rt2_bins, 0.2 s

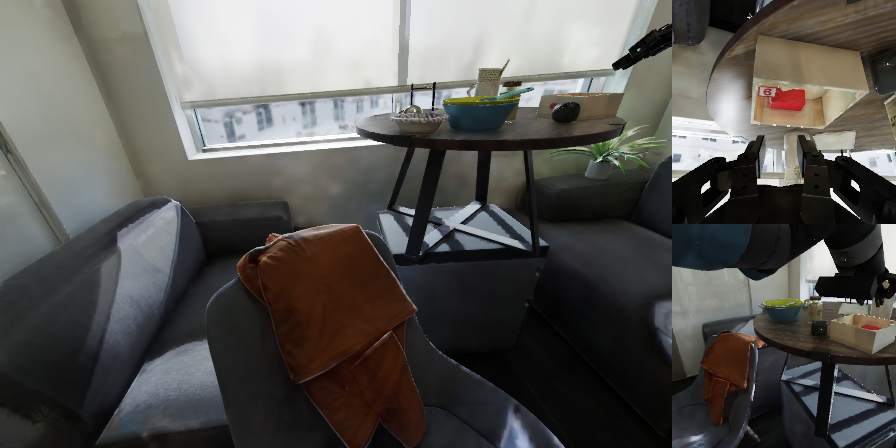R 504 -538 135, 77 -9 -63, 11 99 -1, 30. Camera 180 516 133, 78 -42 -46, -50 -86 -6

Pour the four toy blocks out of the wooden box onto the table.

0 130 121 125 127 125 118 165
